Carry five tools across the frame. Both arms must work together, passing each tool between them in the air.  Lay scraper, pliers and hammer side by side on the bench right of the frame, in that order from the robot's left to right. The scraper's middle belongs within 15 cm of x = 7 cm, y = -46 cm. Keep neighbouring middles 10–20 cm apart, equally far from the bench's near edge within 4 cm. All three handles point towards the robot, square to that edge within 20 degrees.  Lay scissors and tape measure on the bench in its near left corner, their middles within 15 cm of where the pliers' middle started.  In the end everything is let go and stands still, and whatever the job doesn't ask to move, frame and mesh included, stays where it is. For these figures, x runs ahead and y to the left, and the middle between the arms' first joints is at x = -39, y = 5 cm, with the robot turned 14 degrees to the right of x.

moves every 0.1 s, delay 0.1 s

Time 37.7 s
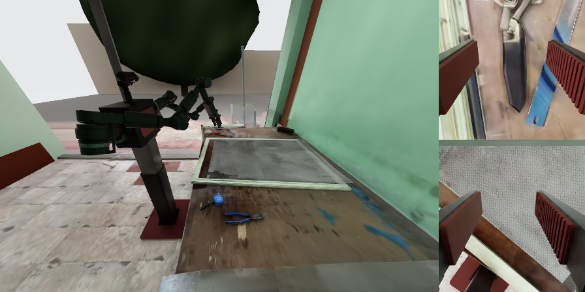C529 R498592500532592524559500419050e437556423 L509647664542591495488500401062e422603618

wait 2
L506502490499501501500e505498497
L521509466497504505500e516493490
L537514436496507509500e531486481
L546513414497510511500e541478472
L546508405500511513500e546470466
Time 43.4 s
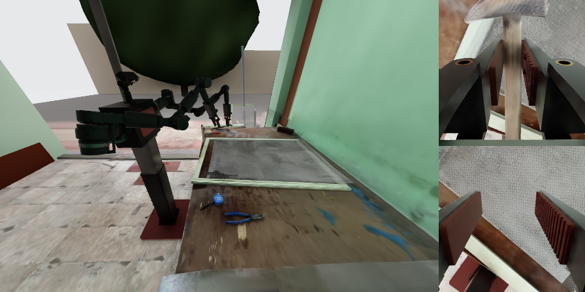C529 R498592500532592524559500420050e437556423 L525614563508600500546497411016e456572563

L489481403499490502490e494476428
L477473382501491502490e485468412
L470472391504493501490e477468419
L475480426504497500490e480477445
L488490467e490490476
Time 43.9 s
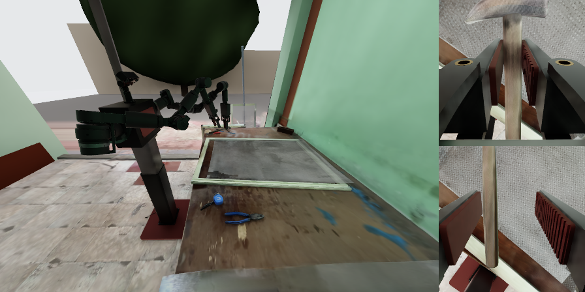C529 R498592500532592524559500420050e437556423 L516604519505600504561500421016e451562533

L497497492
hold
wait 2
L501490497
L502479494
L503475494
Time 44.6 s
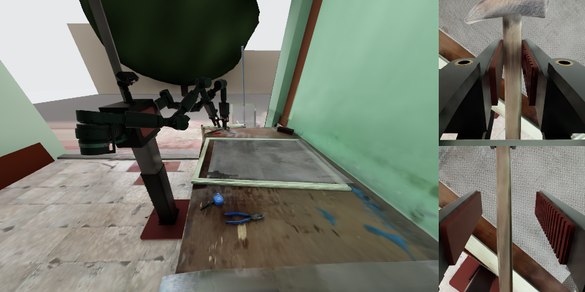C529 R498592500532592524559500420050e437556423 L514600514505600505561501421016e449557528

L502478497
L501485499
L501490500
L500496500
hold
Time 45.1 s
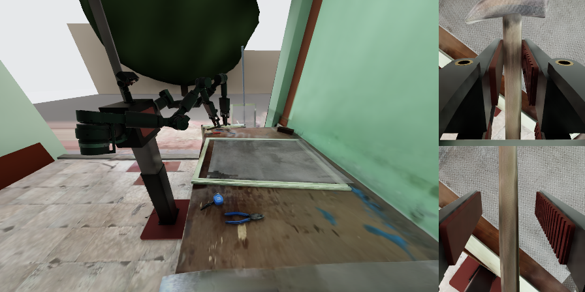C529 R498592500532592524559500420050e437556423 L515592513506600505561501421016e450549528

hold
hold
R500500500500500500460
R500500500500500500460
R500500500500500500466
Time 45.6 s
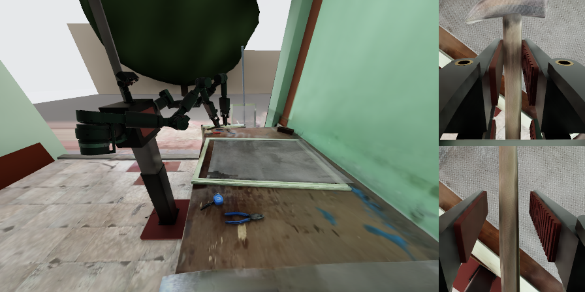C529 R498592500532592524559500420029e437556423 L515592513506600505561501421016e450549528

R500500500500500500486
R500500500500500500488
R500500500500500500488
R500500500500500500488
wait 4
L500500500500500500517
L500500500500500500517
L500500500500500500515
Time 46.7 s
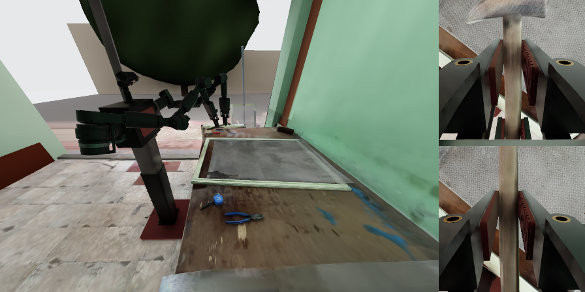C529 R498592500532592524560500420018e437556423 L515592513506600505561501421021e450549528

L500500500500501500506
hold
hold
hold
L500492499
L499484499
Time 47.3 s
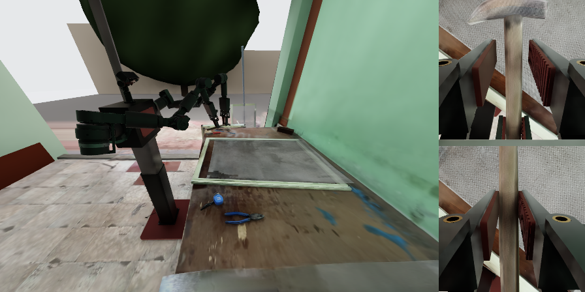C529 R498593500531592523560500420018e437556423 L515592512506600505560501420030e450548528

L499473499500500500540
L498466499500500500540
L499477499500500499537
L500492500500500499519
L500500500500500500508
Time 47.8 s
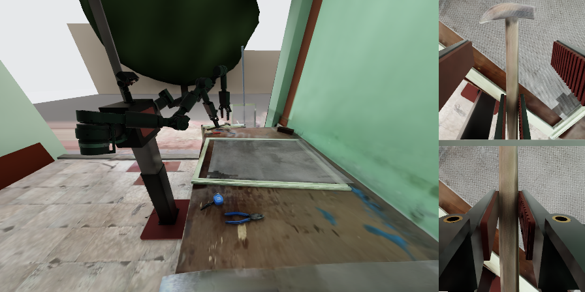C529 R498593500531592523560500420018e437556423 L515580512506600505561500420073e450538529

hold
hold
hold
R503502497501501501490e501501499
R512510489502501504490e506508493
R525521475504503507490e512517485
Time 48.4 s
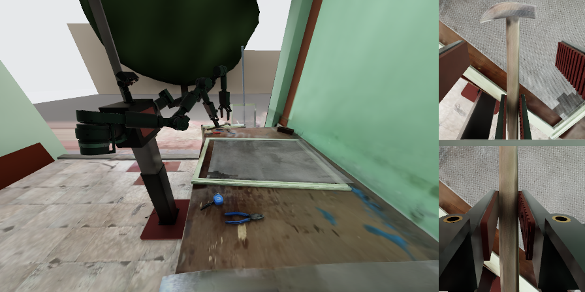C529 R499593500531592524560501420018e438558422 L515581512506600505561500421076e450538529

R539532458506505509490e518528475
R550543440508507510490e520537467
R559552420509510510490e520544458
R563560398508514508490e518548450
R562565375507516506490e514551442
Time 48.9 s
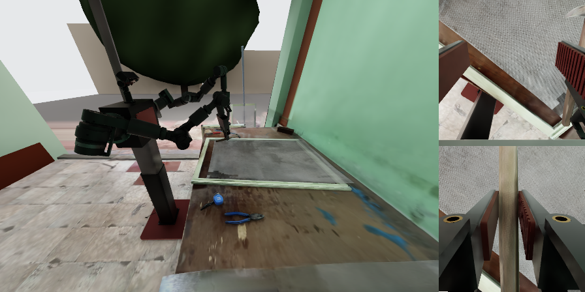C529 R521612471520592533550520416018e446572407 L515581512506600505561500421076e450538529

R556568353504517503490e508551436
R531542405502512502490e503530460
R522539396500512500490e499529457
R522545356498514497490e494536442
R514533389497513499490e495525457
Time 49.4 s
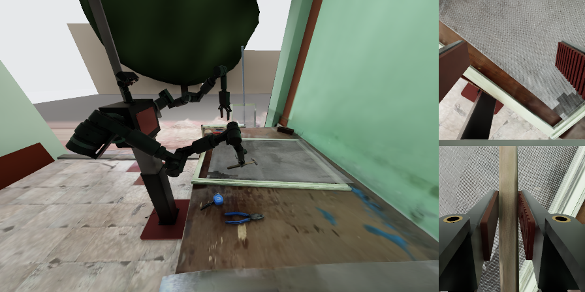C529 R542638412525591533530525408018e448592383 L515581512506600505561500421076e450538529

R503525390495511498490e492521457
R497524357492512495490e486525445
R496518392494511497490e489517460
R489509403493509497490e489512464
R483503386490509496490e485513457
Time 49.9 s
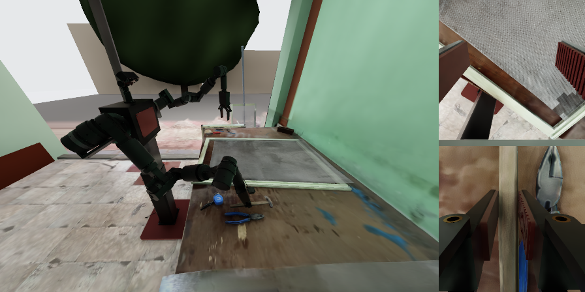C529 R542650353535592518513515402018e443604358 L515581512506600505561500421076e450538529

R477500376489511496490e483511454
R480495410491507497490e486507466
R487495447495504498490e492503480
R495497479e497501492
R499499496
